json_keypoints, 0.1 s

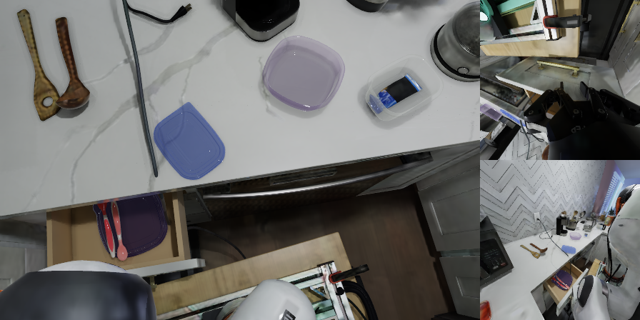R 162 320 -77, 32 -40 -86, 11 92 -38, 44. Camera 136 -28 763, 26 -7 -96, -26 -96 0
{"arm": {"points": [124.3, 368.0, 26.0, 158.9, 290.6, -64.8, 166.1, 349.5, -89.5]}}

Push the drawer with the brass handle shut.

{"arm": {"points": [146.2, 370.0, 18.2, 182.3, 294.8, -73.7, 188.5, 353.4, -97.3]}}
